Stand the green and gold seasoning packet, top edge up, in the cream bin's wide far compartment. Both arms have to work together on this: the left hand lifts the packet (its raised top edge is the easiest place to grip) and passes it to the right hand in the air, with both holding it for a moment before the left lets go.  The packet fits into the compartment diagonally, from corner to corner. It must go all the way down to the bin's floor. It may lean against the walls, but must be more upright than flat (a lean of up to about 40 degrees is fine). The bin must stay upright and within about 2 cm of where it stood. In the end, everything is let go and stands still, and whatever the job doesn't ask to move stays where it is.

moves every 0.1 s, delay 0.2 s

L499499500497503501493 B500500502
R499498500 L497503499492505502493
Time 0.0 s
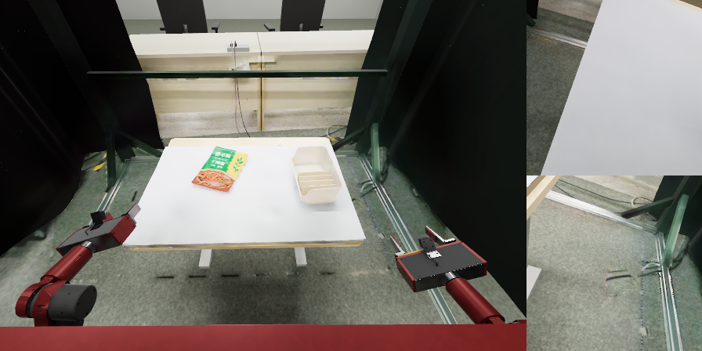C545 R607647338500537593594468513092e631644198 L395642355500534594595470512092e403657219 E500545

R499497501 L495502499488509503491
R499498501 L494500500486513504492
R499498500 L493500500484516505490
L492500500482517505492
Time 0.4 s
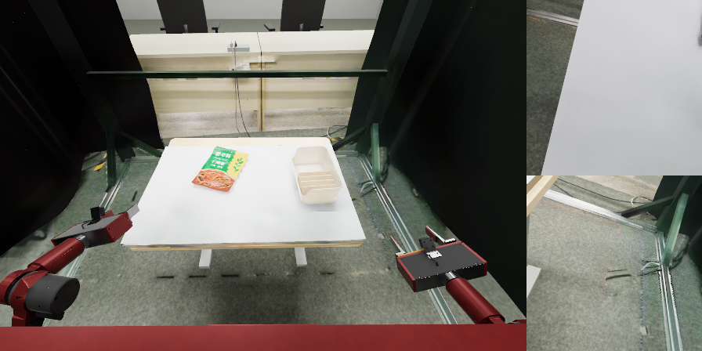C545 R608648338500537593594468513092e631644198 L395642355510546588596473503081e387656228 E500545

L492498501483518504490
L491500500483519504492
L491499501484520503490
L491498501485520502492
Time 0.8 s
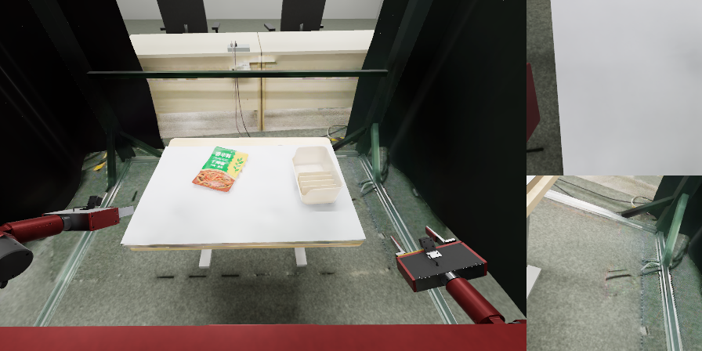C545 R608647338500537593594468513092e631644198 L394642355529567568596477483067e354644248 E500545

L492499501486521501490
L492499501487521500492
L493501500487521499490
L492501502488521499492
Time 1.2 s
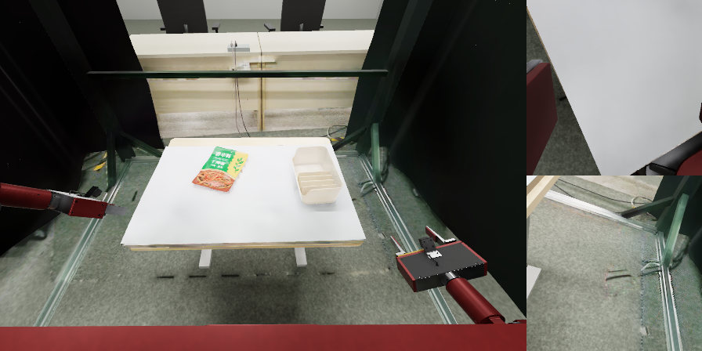C545 R608647338500537593594468513092e631644198 L391642355544580539587473458054e335624264 E500545

L494500502489522497490
L494501501489522496492
L494501501489522495490
L495501501490523494492
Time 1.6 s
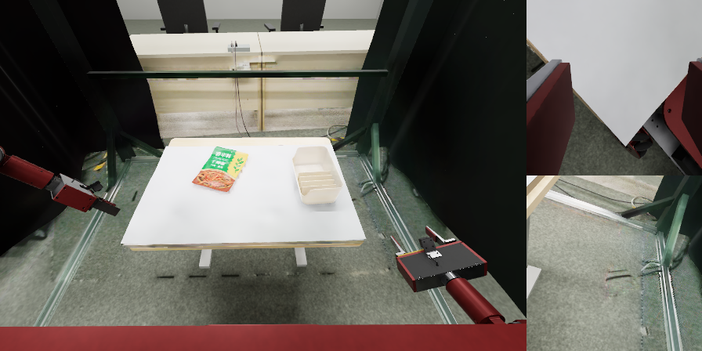C545 R608647338500537593594468513092e631644198 L387642355554584507567462436040e332611280 E500545

L496501501491522494490
L496502502491522493492
L497501502493520493500
L499503501494516494500
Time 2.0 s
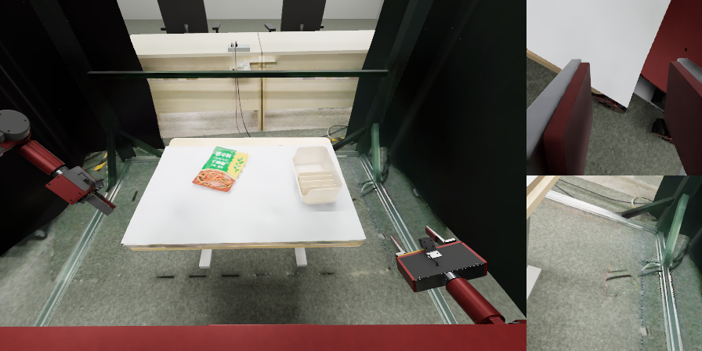C545 R608647338500537593594468513092e631644198 L384643355558578476538447424027e338602297 E500545

L499502500495511496500
L500501501497507497500
L501502500499504498500
L501501499
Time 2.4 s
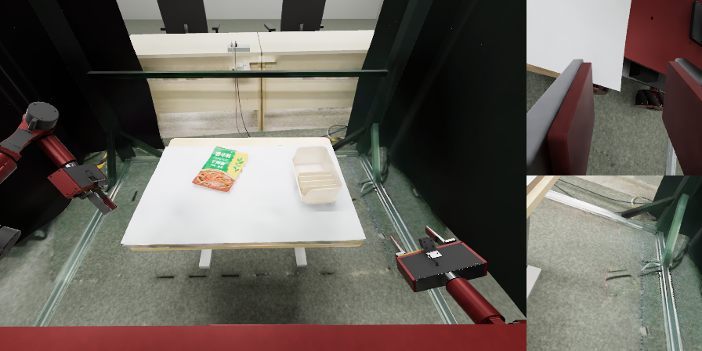C545 R608647338500537593594468513092e631644198 L383644356556571457517440422026e347595309 E500545

L501502498
L501502499
L500502499
L500502499
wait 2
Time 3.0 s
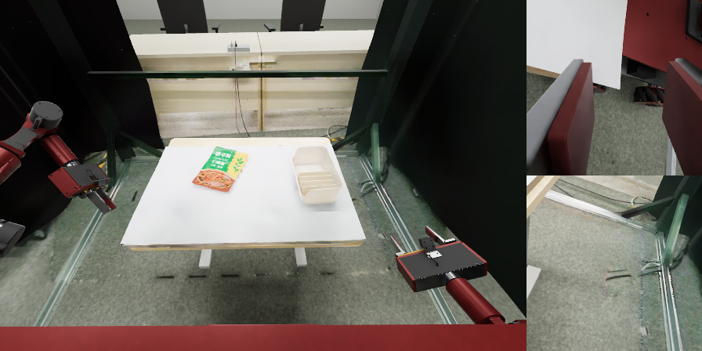C545 R608647338500537593594468513092e631644198 L383644356556570456514439422026e349593312 E500545

hold
B505501495
B510501490
B515502485
B518503483
B519503481
B519503480
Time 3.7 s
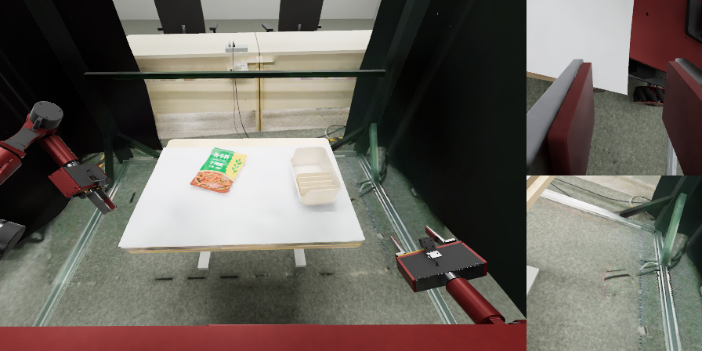C545 R606644338500537593594468512092e629640198 L382640357555570455514439422026e348590313 E500545

B519503480
B519503480
B519504480
B519504480
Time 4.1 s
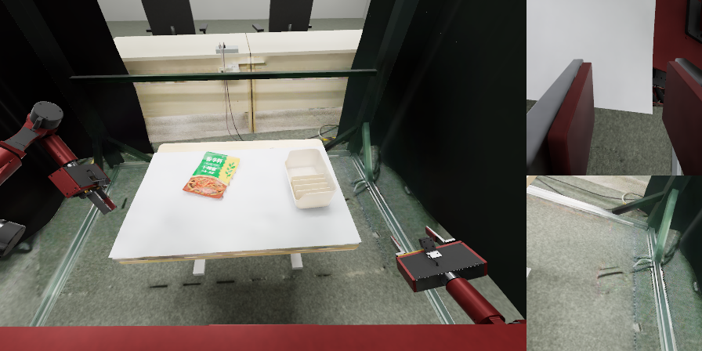C545 R606648337500537593594468512092e629644197 L382644356556570455514439422026e348594312 E500545

B519504480
B519503480
B519503480
B519503480
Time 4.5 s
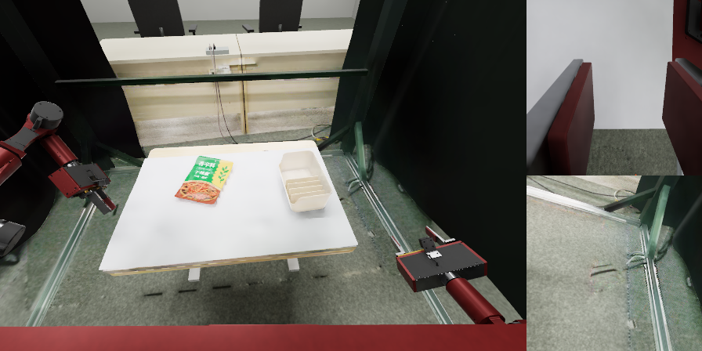C544 R606645338501537593594468512092e628642197 L382642358555570455513439422026e347591314 E500545

B519503480
B519503480
B519504480
B519504480
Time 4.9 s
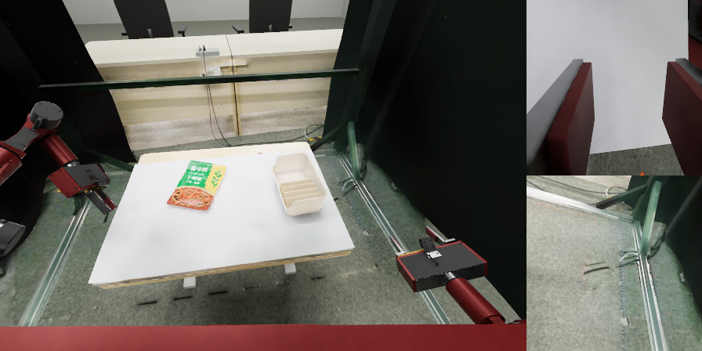C545 R607648338500537593594468513092e631645198 L383645356556570456514439422026e348595311 E500545

B519504480
B519503480
B519503480
B519503480
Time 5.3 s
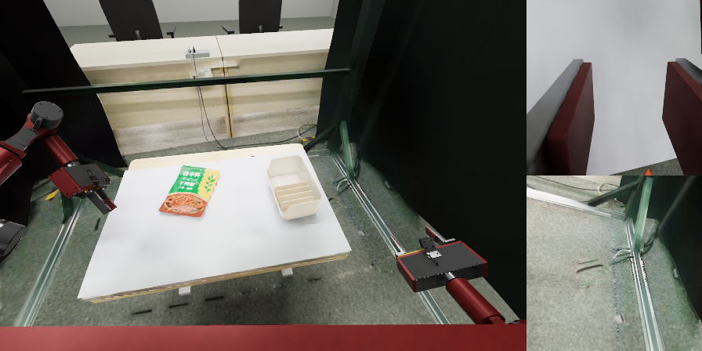C545 R609646334500537593594468513092e633642194 L385642353556570455514439422026e351592309 E500545

B519503480
B519503480
B519503480
B519503480
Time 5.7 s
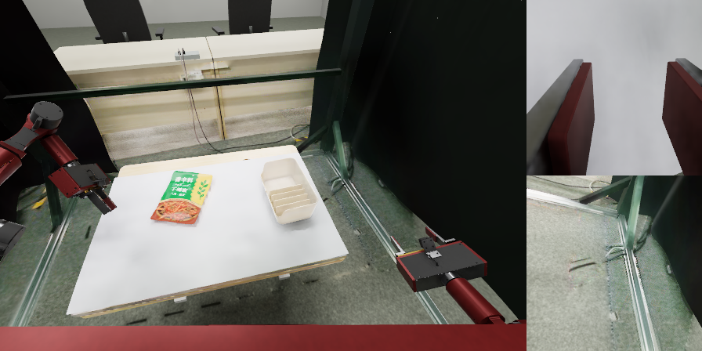C545 R604646337501537593594468512092e626643197 L380643358555570455513439422026e345593314 E500545

B519502480
B519502480
B519502480
B519502479
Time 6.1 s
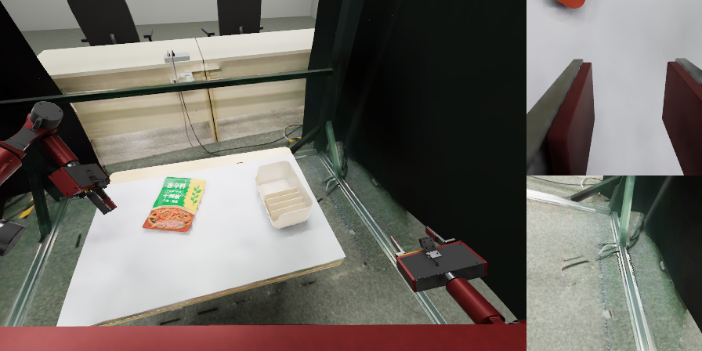C545 R607647335501537593594468511092e628644195 L383644357555570455513439422026e348593313 E500545

B519502480
B520502479
B520502480
B520502480
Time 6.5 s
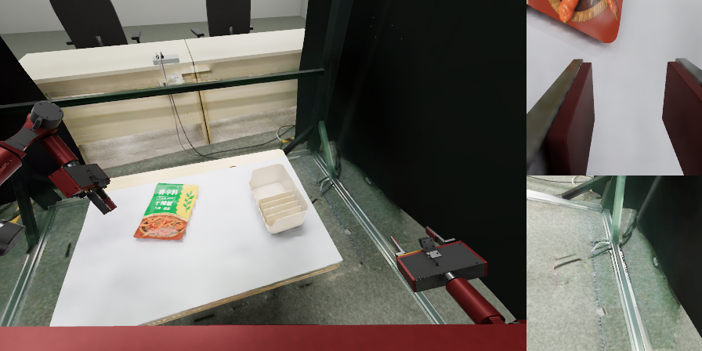C545 R606647336501537593594468512092e629643196 L382643356555570455514439422026e348593313 E500545

B519501480
B519501480
B519501480
B519502480
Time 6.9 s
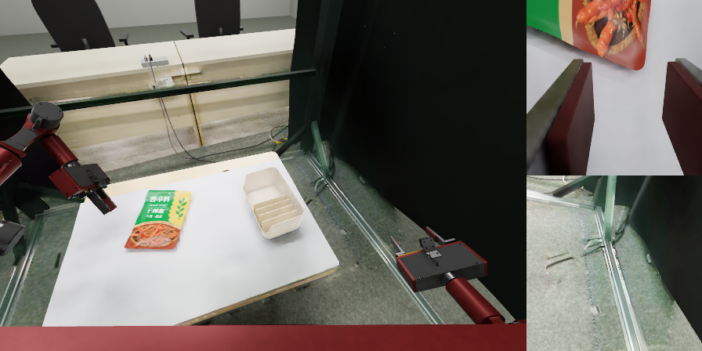C545 R607652336501537593594468512092e630648196 L383648356555570455514439422026e348598312 E500545

B519502480
B519502480
B519502480
B520502479
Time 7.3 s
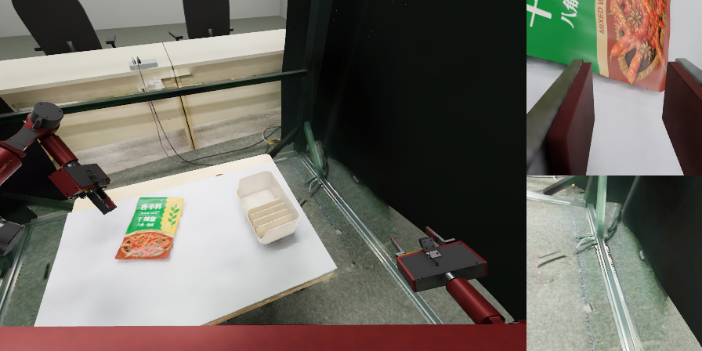C545 R603645337500537593594468513092e627641197 L379642354556570456514439422026e345591310 E500545

B520502480
B520502480
B519502480
B519502480
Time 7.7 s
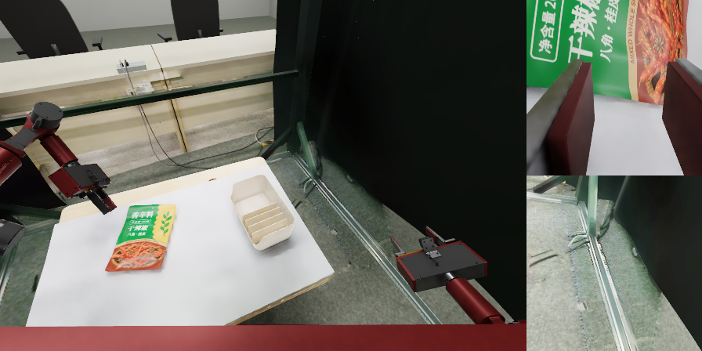C545 R607650338500537593594468513092e630647198 L383647356556570455514439422026e348597312 E500545

B519502480
B519502480
B520502480
B520502479
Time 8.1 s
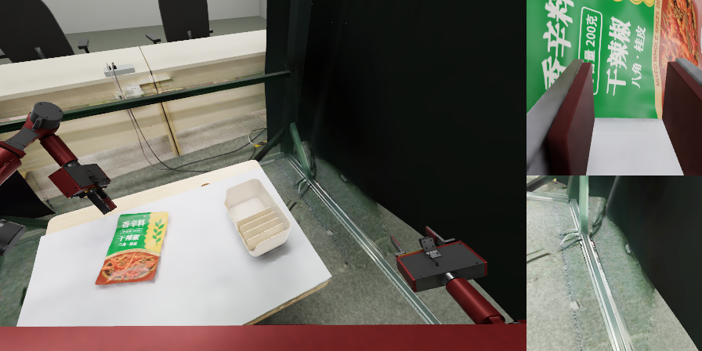C545 R607645339500537593594468512092e630642199 L383642358555570455514439422026e348591314 E500545

B520502479
B519502479
B514502485
B509501491
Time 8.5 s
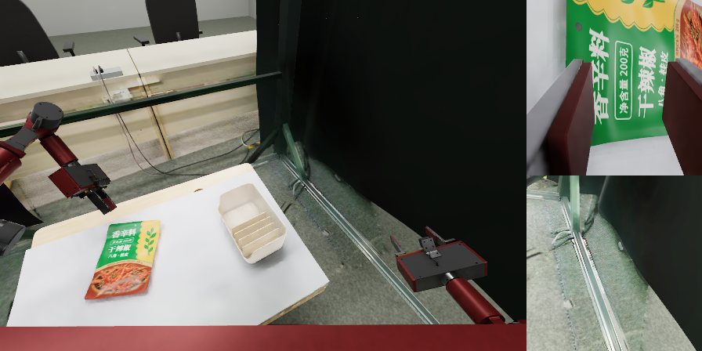C545 R606646338499537593594468513092e630642198 L382643355556570456515439422026e348592310 E500545

B505500495
hold
hold
hold
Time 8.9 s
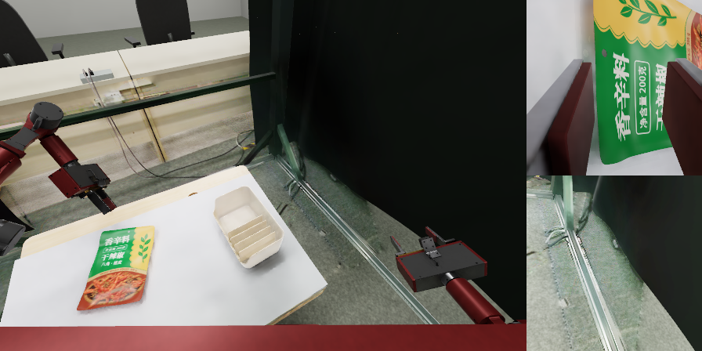C546 R606648338500537593594468513092e630644198 L382644355556570456514439422026e348594311 E500545

hold
L503509499
L506518498
L508525496499501500500
L509530495
L508525491
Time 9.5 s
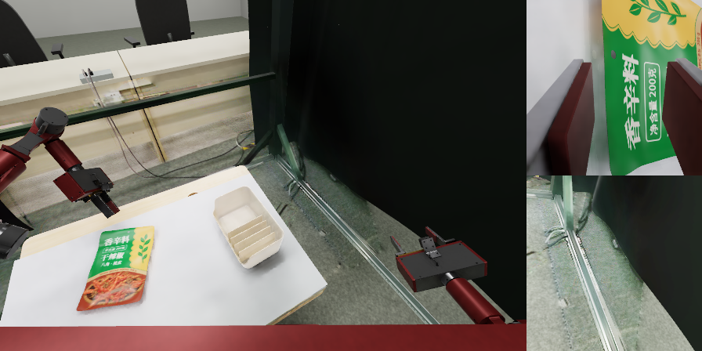C546 R606648338500537593594468513092e630644198 L384649355556570455514439422026e349597310 E500545

L506520486
L505515483
L503511482
L502508486
